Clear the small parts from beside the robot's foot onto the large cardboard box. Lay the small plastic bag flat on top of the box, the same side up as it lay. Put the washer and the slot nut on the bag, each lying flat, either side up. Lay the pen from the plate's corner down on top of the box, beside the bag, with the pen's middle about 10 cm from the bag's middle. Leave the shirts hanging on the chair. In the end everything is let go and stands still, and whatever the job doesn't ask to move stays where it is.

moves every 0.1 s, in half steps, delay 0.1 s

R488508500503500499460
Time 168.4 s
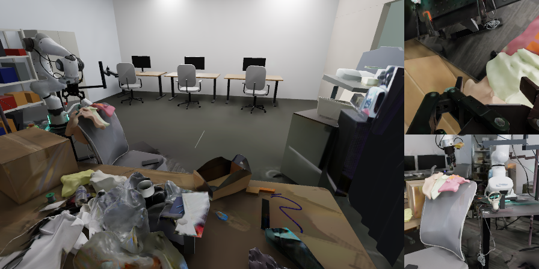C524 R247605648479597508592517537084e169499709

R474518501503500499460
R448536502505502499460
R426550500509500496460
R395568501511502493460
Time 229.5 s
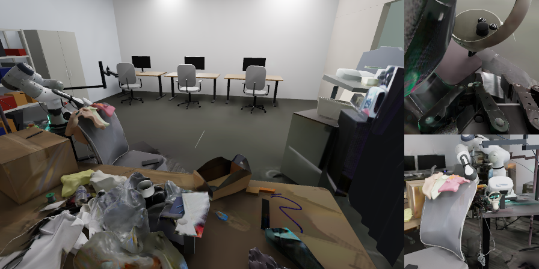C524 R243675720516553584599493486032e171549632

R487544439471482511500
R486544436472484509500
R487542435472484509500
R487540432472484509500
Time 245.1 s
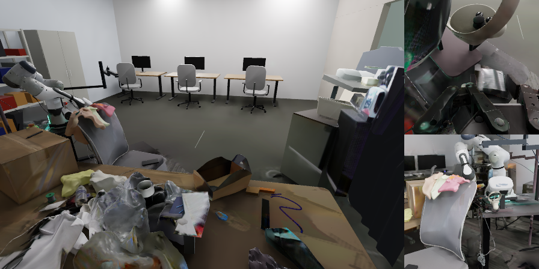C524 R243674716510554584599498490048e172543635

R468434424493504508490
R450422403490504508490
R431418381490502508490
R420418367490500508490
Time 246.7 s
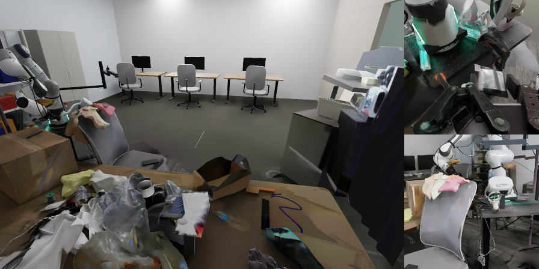C524 R205633639493561579600509502048e150517657

R454466329515488483490
R455476328516488481490
R462494336516488481490
R464508347516490481490
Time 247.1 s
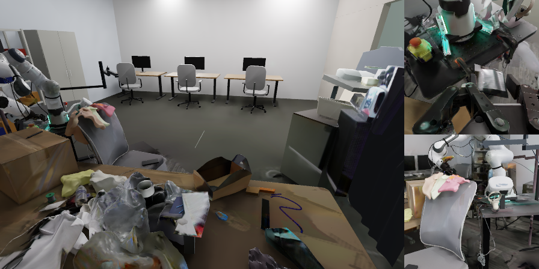C524 R194625616489559580599507508048e147526649

R473522368515492483490
R482528385512494484490
R490534406511494485490
R493534422509494484490
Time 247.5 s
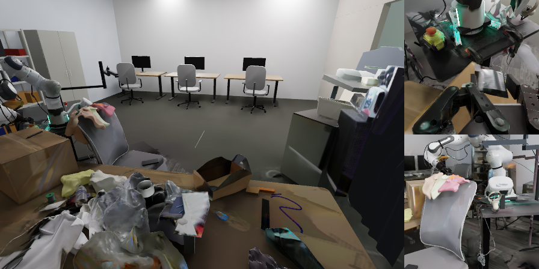C524 R187625599488556582599504512048e149539638

R500538444508496486490
R506542462507498488490
R508534475506498490490
R508526482503498490490
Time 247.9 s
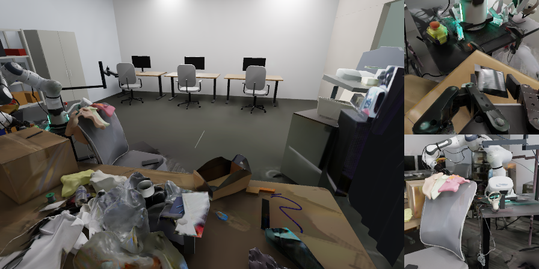C524 R186629592488554583599502513048e151548633

R508516486503498490490
R508512486503498490490
R507510488503496490490
R507512488503496490490
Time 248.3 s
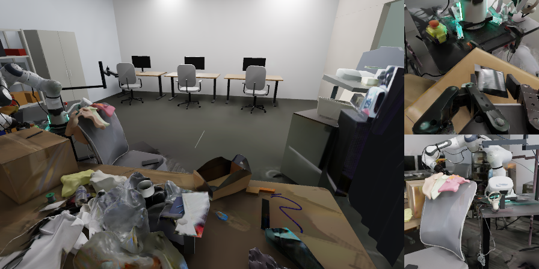C524 R186630592488554583599501513048e152550632

R508512491502498492490
R506510494
R504506498
hold
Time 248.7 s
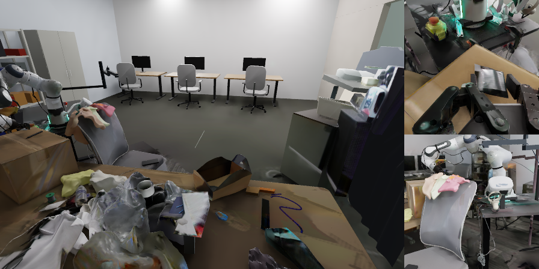C524 R187632590489553584599498515048e153552631

hold
R500494500
R501496503
R501496503
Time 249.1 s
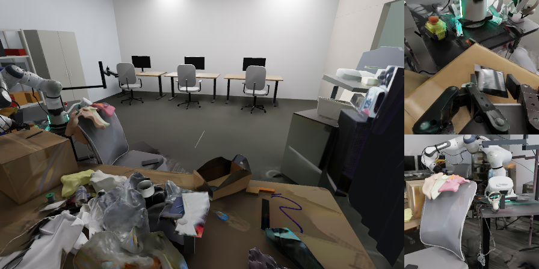C524 R187632590489553584599497515048e153552631

R502496504
R502496504
R501498503
hold
hold
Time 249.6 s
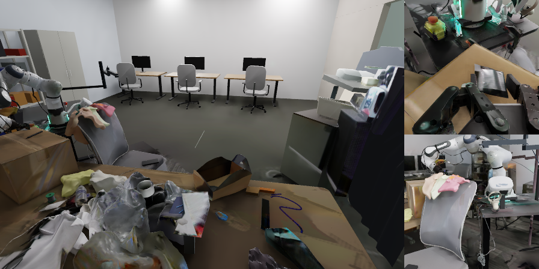C524 R187632590489553584599497514048e153552631

R500504504
R500508504
R500518504
R501528505
R501534505
R502536504
R504532500
R504528498
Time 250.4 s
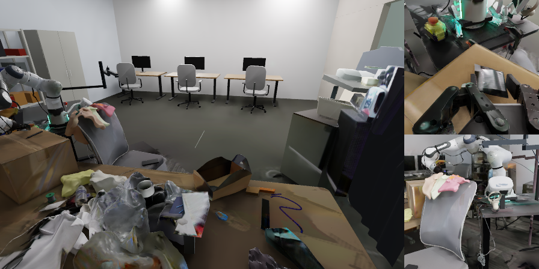C524 R187634591489552585599497514048e153553631

R505524496496500500514
R505522496496500500513
R505522496496500500513
R502518497497500501505
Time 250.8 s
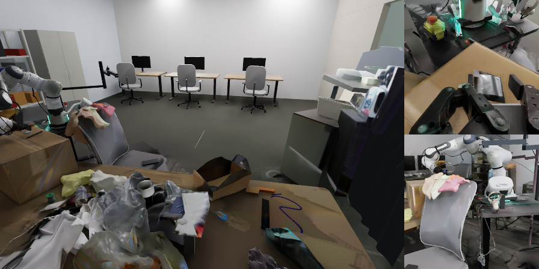C524 R187635591490552585599497514058e153553631

R499514497
R498508499
R497504498
hold
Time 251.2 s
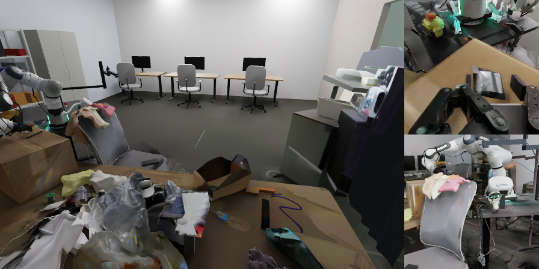C524 R187637591490553584599497514060e153554631

hold
hold
hold
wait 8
R504486505499500502471
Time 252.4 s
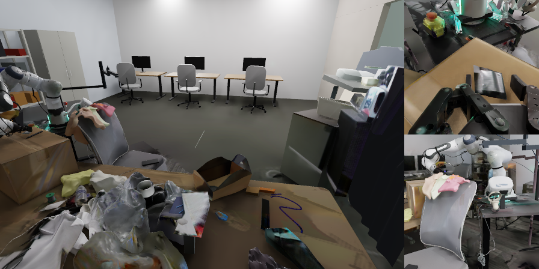C524 R187637591489553584599497514060e153554631

R506474510497500501471
R514466531497500501474
R521460552495500501482
R533456586493502500491
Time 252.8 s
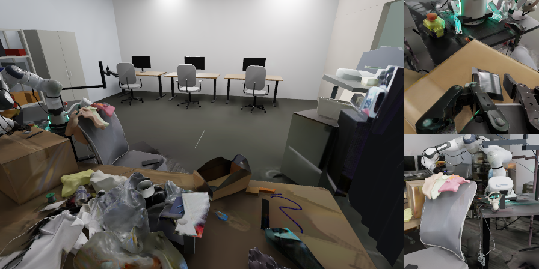C524 R189634592488554583599498515031e152550632

R541452617490504501500
R545460649489504503500
R548472672486502504500
R549500689484502504500
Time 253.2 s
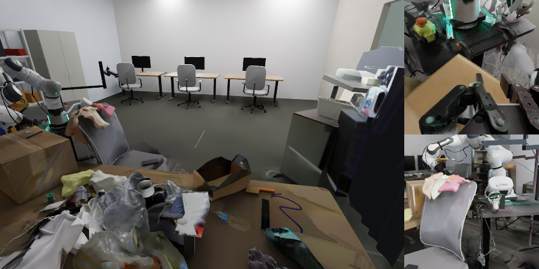C524 R197629603489558581599498515030e149539639

R549524700484502504500
R546544703484502504500e504386611
R543556699484502504500e514402603
R543564692482504503500
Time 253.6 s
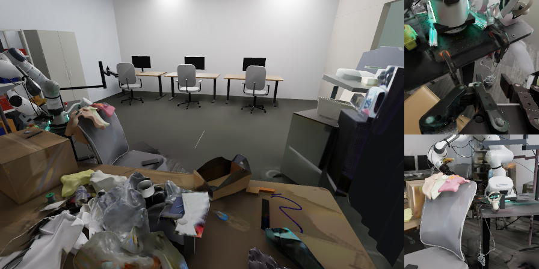C524 R209632628489565575599498516030e148523651

R544568686483504502500
R544568681483504502500
R543570676482504503500
R545572672482504503500
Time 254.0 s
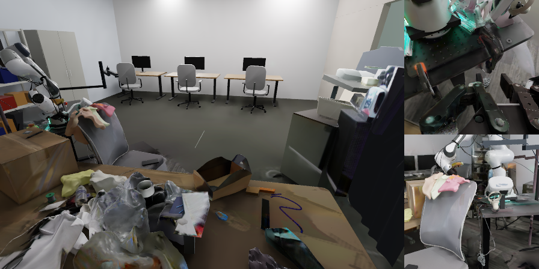C524 R219641655489571570599498517030e151515661

R545574668483504502500
R547576664483502502500
R551578662484502500500
R545574645487502499500e570516471
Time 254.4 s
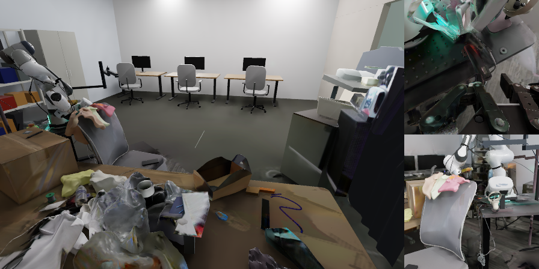C524 R227652679489577563598500517030e159511664

R539572627489502498500
R531566602494502499500
R527562585497502498500
R521556570
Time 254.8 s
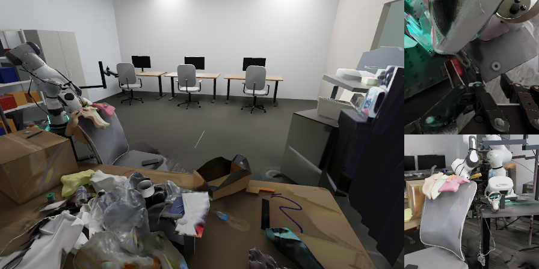C524 R234664698489583555598501519030e172514661

R517550561502502497500
R513542549
R510536543
R506530534
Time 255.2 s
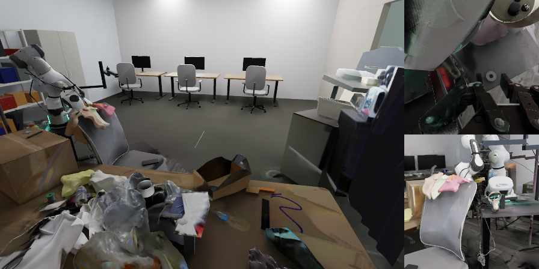C524 R236669704489584554598500520030e179517657

R505526526503504499500
R505522519
R504520516
R504514514
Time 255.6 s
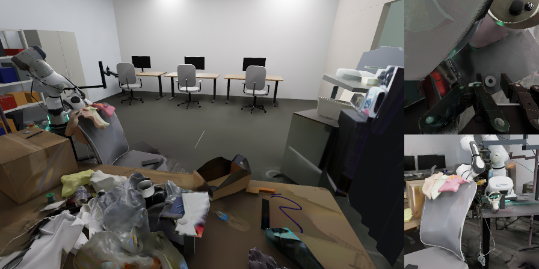C524 R236673706490584554598499520030e183520655

R503510511
R504506509
R505506507
R505506507
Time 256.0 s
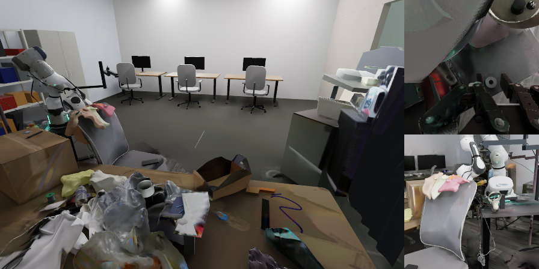C524 R236673707490584554598499520030e184521655

R505506507
R504504509
R505504507
R504502505
hold
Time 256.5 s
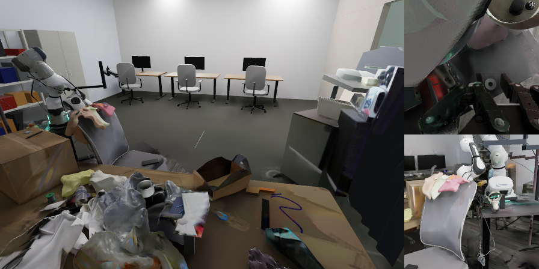C524 R237674708491583555598499518030e184522653

hold
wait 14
R497504498
R498510499499496502500
R497512501
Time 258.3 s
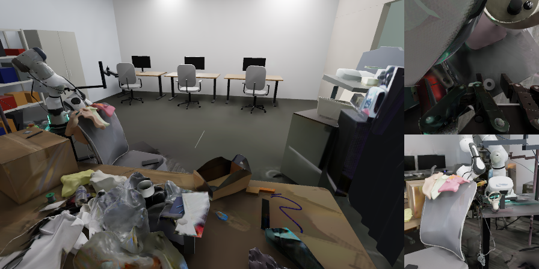C524 R237674708490583555598499519030e184522653

R500514500
R502512501e501518482
R503510499e495520476
R505508503
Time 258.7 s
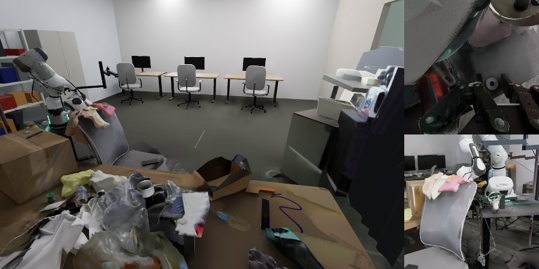C524 R236676707488584553598500521030e186523653

R506506506505504499500
R508504507506504497500
R508502507506504497500
R508502507506504497500
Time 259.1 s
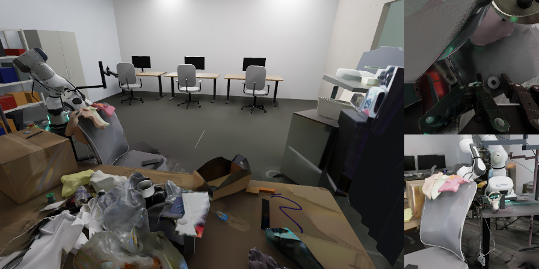C524 R236676707488584552598501522030e186523653

R508502507508506498500
R508502507506504497469
R508502507506504497469
R506504506505504499472
R497504505506504501481
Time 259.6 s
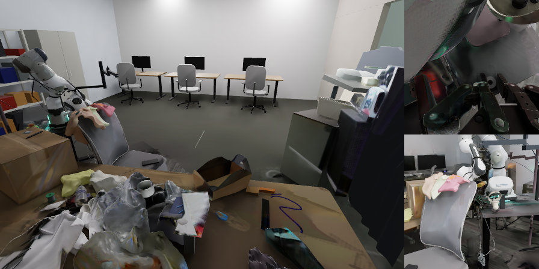C524 R237676707489584553598499521018e186523652

R497504505506504501482
R495504504506502501482
R495504504506502501490
R495504504506502501490
R495504504506502501490
R495504504506502501490
R495504504506502501490
R495504504506502501490
R495504504506502501490
R495504504506502501490
R495504504506502501490
R495504504506502501490
R495504504506502501490
R495504504506502501490
R496492500502500501490
R497480494499498502490
R491464481
R484452468
R472446456
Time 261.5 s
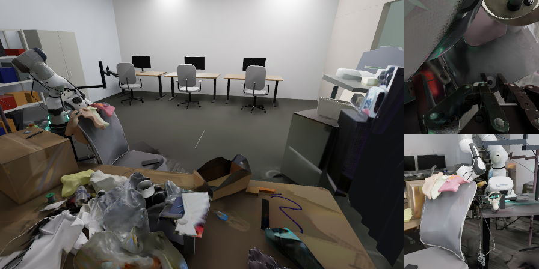C524 R239673706490585552598498521018e182522653

R464446451
R455446446
R452444444500498504490
R449444440
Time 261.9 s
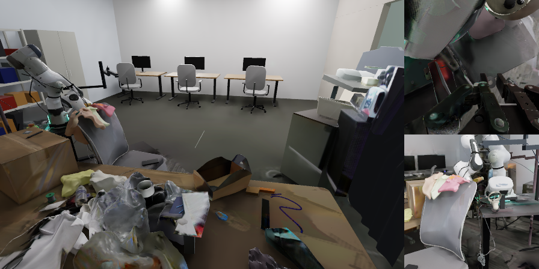C524 R237667699490585552598499520018e174517656

R448446439500496504490
R442446429500494504490e423464557
R438444420502494504490e420472553
R431436397503494502490
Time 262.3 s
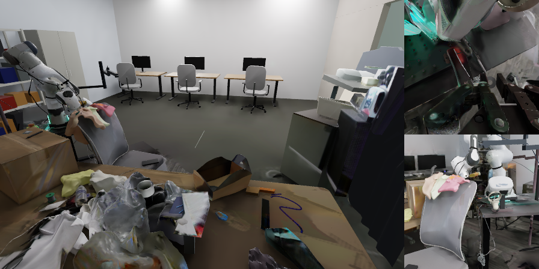C524 R232659688490586550598500520018e163511664

R427430376503492502490
R424424361504492500490
R423422355504492500490
R426420357507492500490
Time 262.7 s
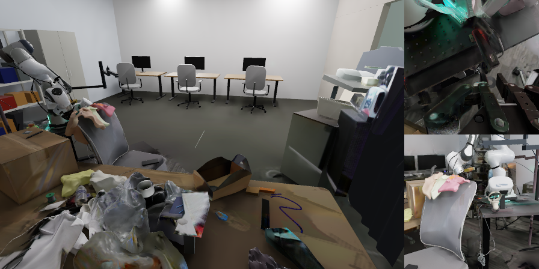C524 R222650669488586549598502521018e151509670

R430418359508492498490
R430418359508492498490
R430420359508492498490
R428424358508492498490
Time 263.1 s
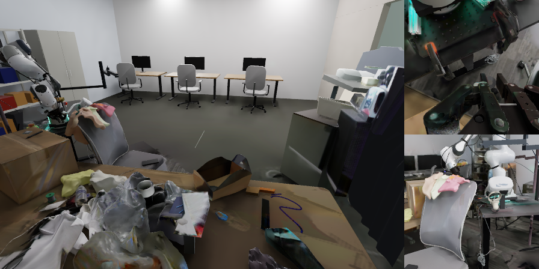C524 R211640645486586548597503522018e145509672

R427426355508490498490
R428432354508490498490
R433438354509490496490
R438454360509490496490
